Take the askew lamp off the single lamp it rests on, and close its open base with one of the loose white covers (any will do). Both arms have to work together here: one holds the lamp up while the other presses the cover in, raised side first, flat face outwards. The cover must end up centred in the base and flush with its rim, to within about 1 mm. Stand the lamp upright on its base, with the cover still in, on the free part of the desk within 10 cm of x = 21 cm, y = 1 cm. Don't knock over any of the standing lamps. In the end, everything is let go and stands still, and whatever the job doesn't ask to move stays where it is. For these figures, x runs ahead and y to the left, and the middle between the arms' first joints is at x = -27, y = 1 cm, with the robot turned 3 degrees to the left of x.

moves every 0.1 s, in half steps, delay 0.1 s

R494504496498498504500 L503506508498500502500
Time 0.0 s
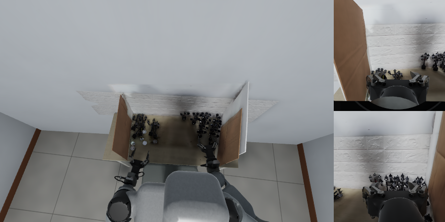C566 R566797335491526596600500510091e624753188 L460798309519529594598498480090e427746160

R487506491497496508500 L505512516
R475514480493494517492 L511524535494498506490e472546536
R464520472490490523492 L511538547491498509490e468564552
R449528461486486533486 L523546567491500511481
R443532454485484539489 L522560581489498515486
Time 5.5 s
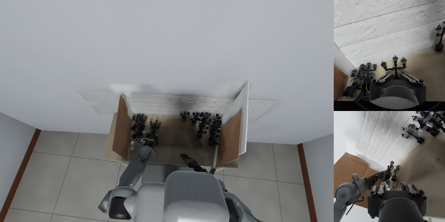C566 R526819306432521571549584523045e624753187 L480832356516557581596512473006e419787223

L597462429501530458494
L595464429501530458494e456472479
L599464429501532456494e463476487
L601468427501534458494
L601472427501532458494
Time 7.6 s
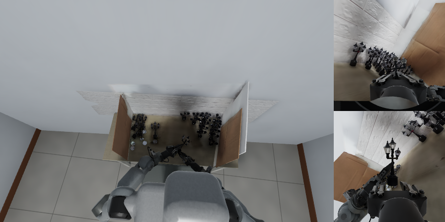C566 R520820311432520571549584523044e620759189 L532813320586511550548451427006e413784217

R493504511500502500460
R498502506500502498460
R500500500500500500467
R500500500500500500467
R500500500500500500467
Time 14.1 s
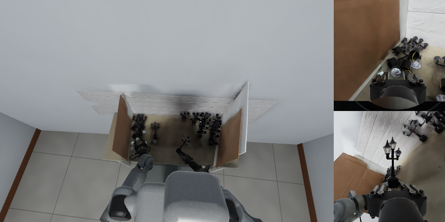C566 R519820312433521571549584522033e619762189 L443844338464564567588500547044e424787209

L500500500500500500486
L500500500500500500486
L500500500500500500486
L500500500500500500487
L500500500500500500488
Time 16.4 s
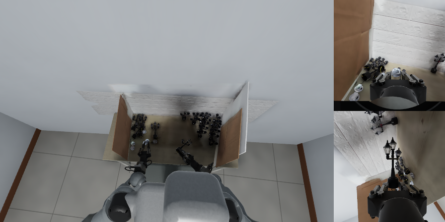C566 R519813312430512571479591464033e616763186 L470815325515529594597477492029e399764194

R500486498469508538490 L608466442523532490490
R500486498474506532490e510492505 L612468440522530492490
R500490498483504519490e515492509 L616464440521530490490
R498496496491500511490 L616464442521530490490
R500496498496500504490 L609470452522528492490
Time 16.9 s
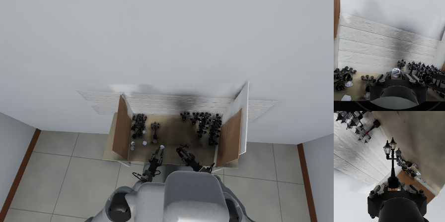C566 R519811312432510572457575449033e616762185 L496806312540509591589475463029e400764192

L601478459522528492490
L579494476518522493490
L559506490514518495490e533532510
L536512499510512497490e528524504
L515514507506506500490
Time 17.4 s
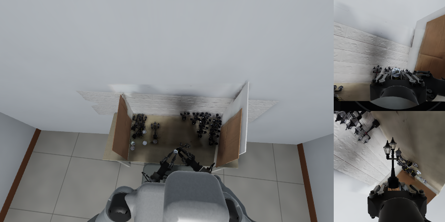C566 R519810312431510572457574449033e616762186 L518802304559491580577477441029e406771195

Re509498509 L503510508
Re509498509 L500504504
hold
R500498504
R500498504
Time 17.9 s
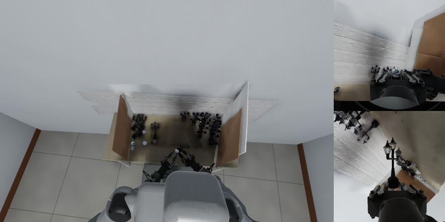C566 R519811311431510572457574448033e617761186 L518804305560490580577478440029e408773196

hold
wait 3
L502502504
L504504504
L506508506
L508510505
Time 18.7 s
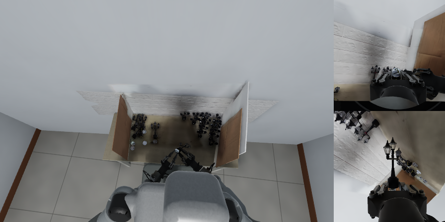C566 R519810312431510572457574448033e617761186 L518804306559490580577478440029e409774197

L510510505
L510510503
L510512503e520508493
L510512503e520508493
R496498498 L508514505
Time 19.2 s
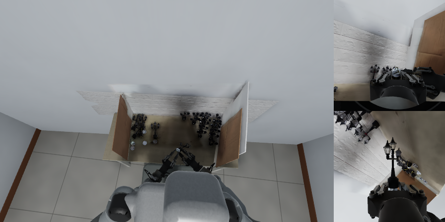C566 R520811312432510572456574449033e617761186 L521807307560490580577478440029e412776197

R496500496 L509512507
R498498496 L509512507
R496498496 L509512507
R494498494 L506514506
R491498493 L500500500
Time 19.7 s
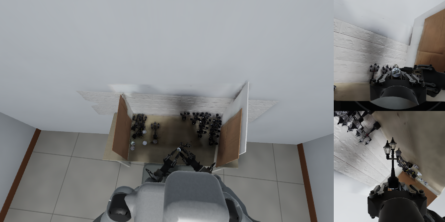C566 R521811313433511573457574449033e617761187 L522808309560489580577478440029e414777197

R489496491 L500500500500500500490
R489494491
R491496493
R491496493
R491496493
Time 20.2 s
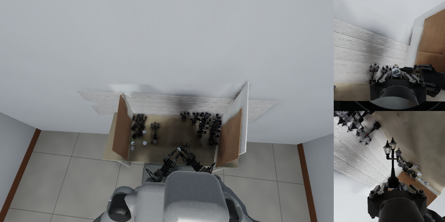C566 R521811313432510573457574449033e617761187 L522808309560489580577478440029e414778197

R489496493 L500502500500500500514
R489496493 L500500500500500500511
R491498493 L496496496498500500508
R491498493 L495490488
R491498493 L497492490
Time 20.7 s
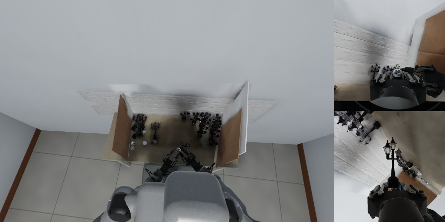C566 R520810312432510572456574449033e617761187 L521807309559489580577478440038e414777197

R496502496 L504496494
L506498494
L506498494
L506498496
L506496496
L506496496
L504496496
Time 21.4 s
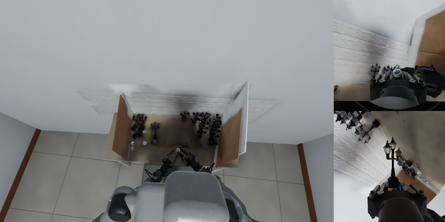C566 R520810312431510572457574449033e617761187 L520807309559490580577478440038e413776197

L504496496
L502498498
L500500502
L498498500
L496494498
L496490494
L493486492
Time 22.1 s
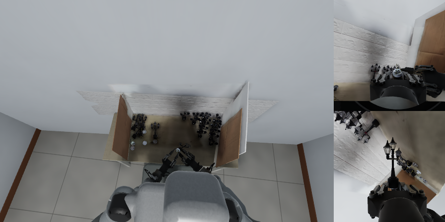C566 R519811311431510572457574448033e617761186 L520806308560489580577478440038e412776197

R504498504 L494492496
R504498504 L494500500e505498490
R504498504 L494502502e507500491
R504498504 L494504502
L496504502
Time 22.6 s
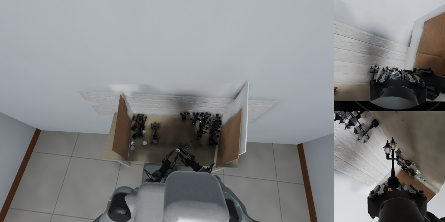C566 R519810312431510572457574448033e617761186 L520805307560489579576478439038e412775195

L496502502
L496502502
hold
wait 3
L502502498500500500474
L504504496500500500474
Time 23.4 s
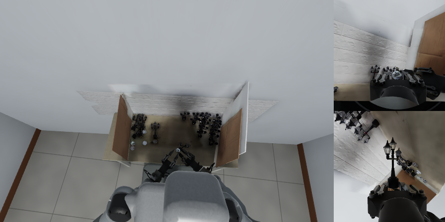C566 R519810312431510572457574448033e617761186 L519805307560489580577478440035e412775195

L506504498500500500480
L506502500500500500495
L508504501
L510506505
L512508505
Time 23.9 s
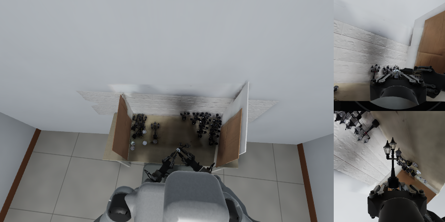C566 R519810312431510572457574448033e617761186 L520807308559490580577478440012e414776195

L512510505e522510496
L512510505e522510494
R496498498 L509512507
R494496496 L504510504
R492494495 L500500500
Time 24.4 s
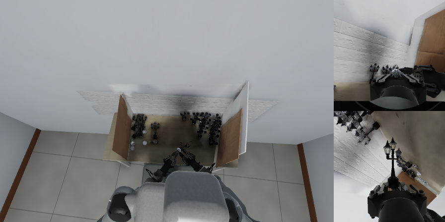C566 R521811313432511573457574449033e617761186 L522808309560489580577478440012e417778195

R492494495 L500500500
R492494495
R492494495
R492496495
R492496495 L496498496
R492496495 L491492493
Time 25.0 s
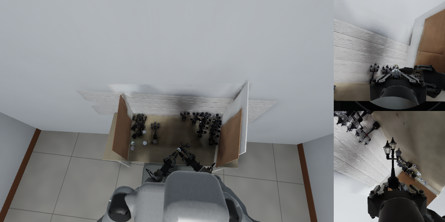C566 R520811312432510573457574449033e617761187 L522808309559489580577478440012e416777195

R494498496508496493490 L485486491496504502500
R500502500515496485490 L483482489494506504500
R504508506528494470490 L486480495491508511500
R507514508539494455490 L492486499487512513500
R509516509547492449490 L492482505487512511506
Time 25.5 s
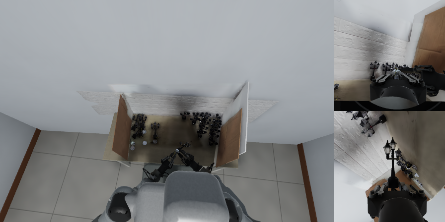C566 R518812311430511570477590463033e618761187 L518806307565500576575478437012e408772195

R509516509548492446490e511498515 L492486505487512513506e467482514
R511518509548492446490 L494486504489514513507
R506516506548490446490 L492486507487514513500
R507516508550490444490 L492486507487512513505
R507514508550490444490 L494482506489512513500
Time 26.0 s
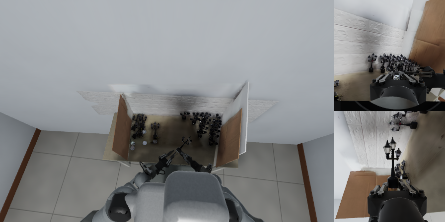C566 R519815312429514569521598502033e620761190 L516806307571518568570479432020e400768199

R507512508550490446490 L498486506489514511500
R507512508550490446490 L497486508489512511500
R507514508548490446490 L503490510493508509500
R506516506548490446490 L509492511498504504500
R506514506550490446490 L515498511
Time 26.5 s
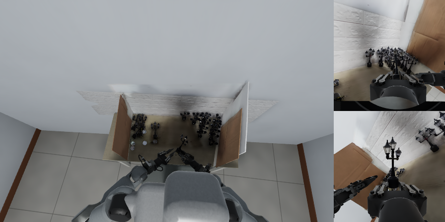C566 R519818312430518569561566545033e622760193 L515805309574531559566479428022e395767206

R506514506548490446490 L519502509
R507512508541492455490 L519506511
R505506508534494466490 L519508513
R504504506519496481490 L525510516
R504502504508500493490 L529510518
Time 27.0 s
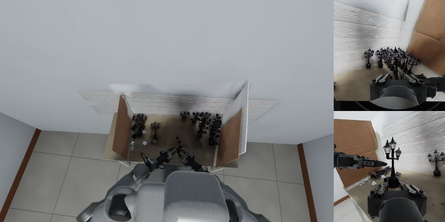C566 R519821312432520570573517566033e623760195 L520806312574531559566479428022e399772209

R504500506 L525508516500502500494
R504500504 L519506511500502500494
R504500504 L510504505500500500478
R504500504 L506500500500500498482
R502500504 L504500498500500498490
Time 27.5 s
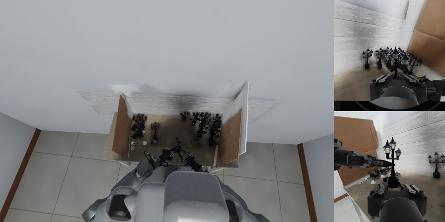C566 R519821313432520570573516566033e623760195 L524807315575531559566479428006e403776212

R502500504 L502500500500500500495
R502500504 L502500500498500500495
R502500504 L502500500500500500495
R502498502
hold
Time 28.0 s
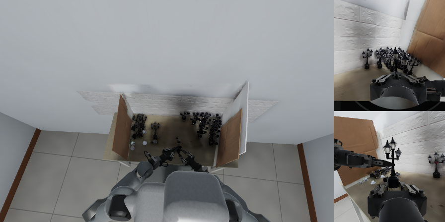C566 R519821313432520571573515566033e623761195 L524807315575531559566479428006e403776212

hold
hold
R502500502500500500517
R502500502500500500517
R502500500500500500515
R498500496500498500506
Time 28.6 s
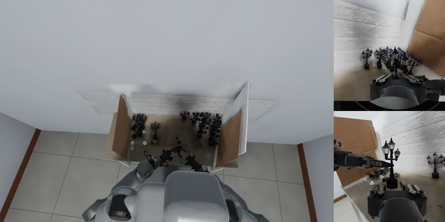C566 R520820313432520571574515566045e623761195 L524807315575531559566479428006e403776212

R498502496
R498502496
hold
L493502509
L485504515
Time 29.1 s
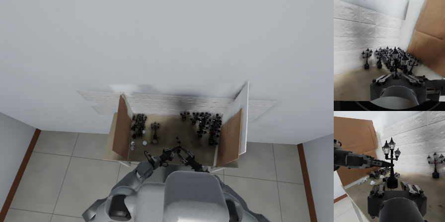C566 R520821313432520571573515566048e623760195 L524808315575531559566478428006e404777212

L475516538504496502495
L470528556508490501495
L479550574518480505495
L492566583526474506495
L507578570525474506495
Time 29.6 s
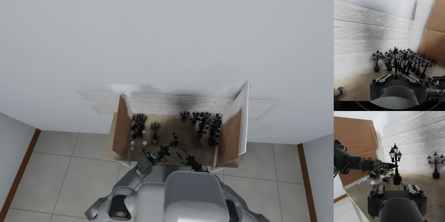C566 R520821313432520571573515566048e623760195 L519815330566524571575490434006e409780214

L505582566523474506495
L505570542514484505495
L502560524506490504495
L499538512
L502526504
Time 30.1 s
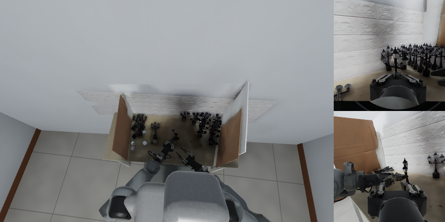C566 R520821313432520571573515566048e623760195 L520830340555517582583500445006e421788216

L500512502
L500508500
L500508498
L500506498
L500506498
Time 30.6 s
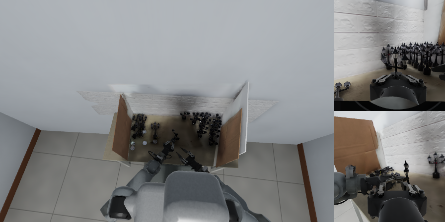C566 R520821313432520571573515566048e623760195 L520831340555516582583500445006e423788217

L500506498
L500506498
L500504498
L500504498
L500504500
hold
L500504498500500500519
L498504498500500500519
L498502500500500500515
L500492502
L500492502
L500494502
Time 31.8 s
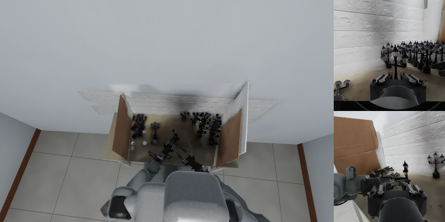C566 R520821313432520571573515566048e623760195 L520832340555517582583500445023e423788217

L500496502
L496496496
L491496489
L480496473
L471494464
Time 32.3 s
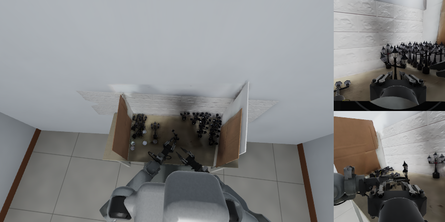C566 R520821313432520571573515566048e623760195 L519832338555516582583500444023e421787215

L469492460
L471490462
L478492471
L485494481
L491496493
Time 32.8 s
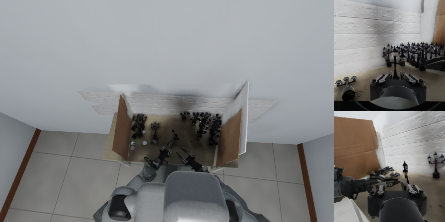C566 R520821313432520571573515566048e623760195 L513830329555516582583500444023e415783209

L496500498
L496500502
hold
hold
hold
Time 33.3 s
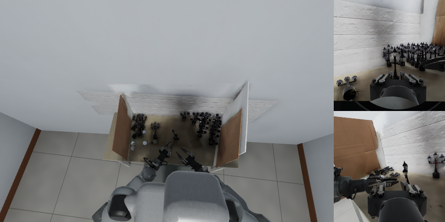C566 R520821313432520571573515566048e623760195 L513830329555516582583500444023e414782208

hold
hold
hold
hold
hold
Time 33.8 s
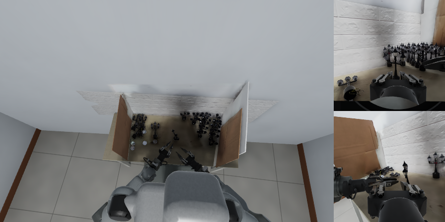C566 R520821313432520571573515566048e623760195 L512830329555516582583500445023e414782208

hold
hold
hold
hold
hold
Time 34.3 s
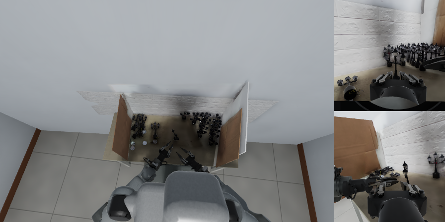C566 R520821313432520571573515566048e623760195 L512830329555516582583500445023e414782208

done
